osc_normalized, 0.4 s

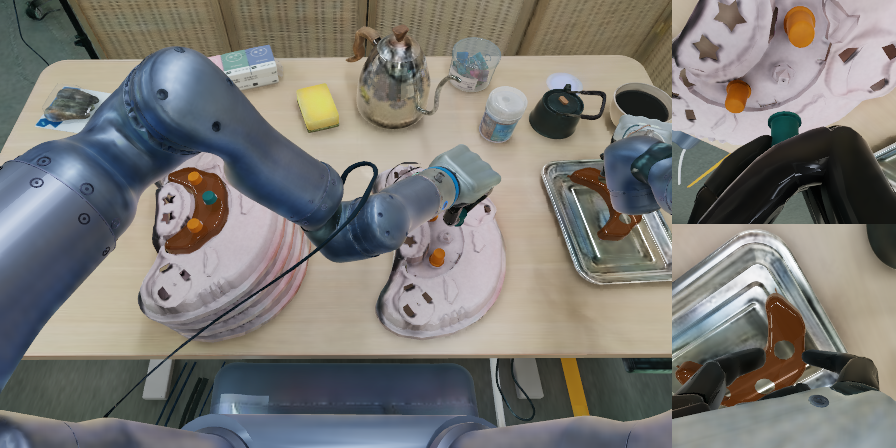R 517 -478 59, 6 5 -100, 87 -48 3, 30, tips 2 98 114, -10 122 141, -19 80 94, -33 81 77, -49 81 65. L 380 -181 106, -24 -21 -95, 67 -74 0, 17, tips 12 97 108, 35 114 136, 34 77 90, 45 78 69, 61 79 61. Camera 4 4 700, 52 1 -86, 1 -100 -1

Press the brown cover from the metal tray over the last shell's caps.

[-0.001, 0.003, -0.001, 0.000, 0.000, 0.000, 0.26, 0.000, 0.000, 0.000, 0.000, 0.000, 0.000, 0.000, 0.000, 0.000, 0.000, 0.000, 0.000, 0.000, 0.000, 0.000, 0.004, -0.003, -0.199, 0.008, -0.009, 0.007, 1.00, 0.000, 0.000, 0.000, 0.000, 0.000, 0.000, 0.000, 0.000, 0.000, 0.000, 0.000, 0.000, 0.000, 0.000, 0.000]
